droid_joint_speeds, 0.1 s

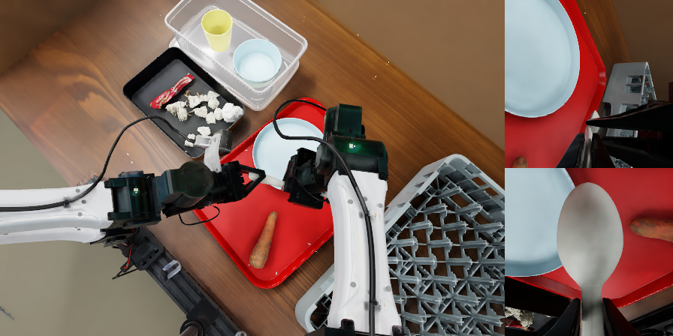R joints 36 123 108 -72 -20 94, 305 51 120, -19 32 -93, -85 -53 -1, 16. L joints -31 52 17 8 -9 -77, 272 104 145, 82 -36 -45, 28 -43 86, 6. Camera 142 4 772, 20 18 -96, 70 -72 1

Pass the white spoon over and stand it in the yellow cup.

[0.00, 0.00, 0.00, 0.00, 0.00, 0.00, 0.70, 0.00, 0.00, 0.00, -0.01, 0.00, -0.02, 0.99]
